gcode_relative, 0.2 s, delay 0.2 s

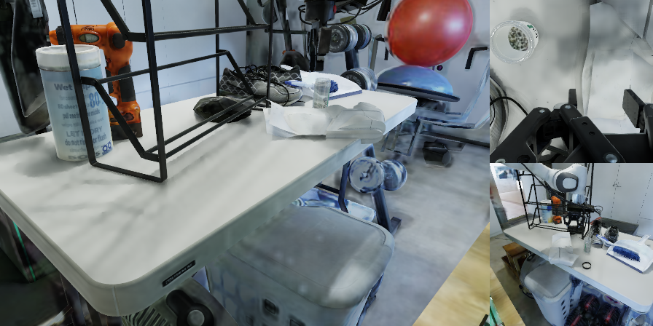R 618 -95 147, -9 7 -99, -79 60 12, 51. Camera 64 648 280, 68 -60 -42, -66 -75 1

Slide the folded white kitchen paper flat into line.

G91 G1 X-3.3 Y1.4 Z3.9 A0.1 B0.0 C0.0 S89.0
